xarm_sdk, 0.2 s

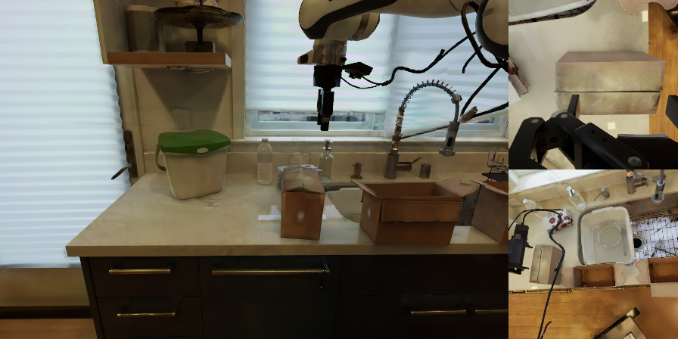R 604 -140 306, 2 -1 -100, -76 65 -2, 88. Camera 53 462 434, 79 -53 -30, -55 -83 0
arm.set_servo_cartesian([604.2, -139.9, 306.1, -179.0, 0.4, -130.6])
arm.set_gripper_position(848)

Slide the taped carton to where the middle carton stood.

arm.set_servo_cartesian([600.2, -138.6, 298.5, -179.9, 0.1, -131.0])
